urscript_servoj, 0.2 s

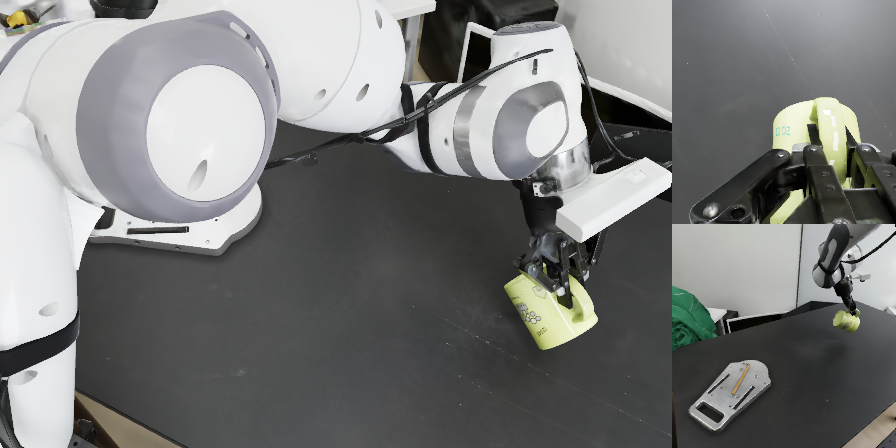R joints 18 44 -42 -101 -4 130 -72, 567 -301 144, -26 -46 -85, -85 52 -2, 17. Camera 71 -215 876, 52 25 -82, 44 -90 0
servoj([0.3100, 0.7618, -0.7274, -1.7683, -0.0648, 2.2608, -1.2637])
rq_move(206)

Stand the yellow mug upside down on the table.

servoj([0.0156, 0.6269, -0.5577, -1.8233, 0.2035, 2.3395, -1.5275])
rq_move(254)
